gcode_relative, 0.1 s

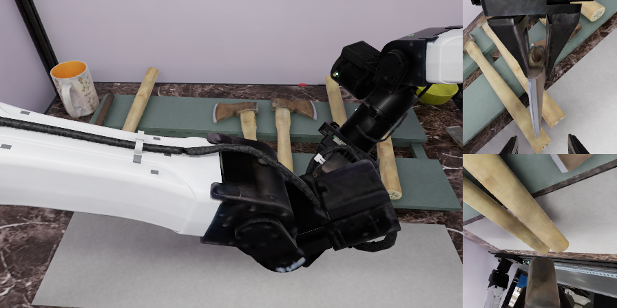R 259 -89 130, -29 56 -78, -58 -75 -32, 23. L 179 -47 162, 69 -23 -68, -57 -75 -33, 42. Camera -120 30 562, 71 4 -70, 5 -100 -1

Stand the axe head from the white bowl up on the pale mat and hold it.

T1 G91 G1 X0.0 Y1.9 Z0.4 A0.3 B0.1 C-0.2 S0.0
T2 G91 G1 X7.6 Y-3.6 Z-3.6 A0.1 B0.1 C0.0 S43.0
